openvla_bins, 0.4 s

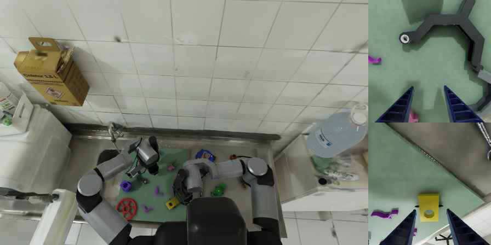R -30 397 1043, -18 59 79, 59 71 -39, 49. L -178 264 1130, -4 53 85, -59 -70 41, 48. Camera 1170, -1 -48 -88

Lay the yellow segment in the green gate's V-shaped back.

124 130 129 127 126 129 121 128 128 128 128 128 128 121
